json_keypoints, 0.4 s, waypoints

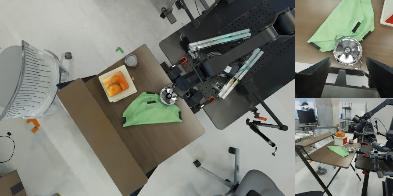R 343 5 158, 45 8 -89, 15 -99 -1, 59. Camera 505 -14 985, -2 -4 -100, -85 53 0
{"arm": {"points": [289.0, -5.0, 264.6, 337.2, 43.5, 158.4, 349.3, -34.4, 157.6]}}

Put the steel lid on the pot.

{"arm": {"points": [277.2, -5.7, 273.5, 330.4, 44.1, 170.2, 342.6, -34.3, 169.1]}}
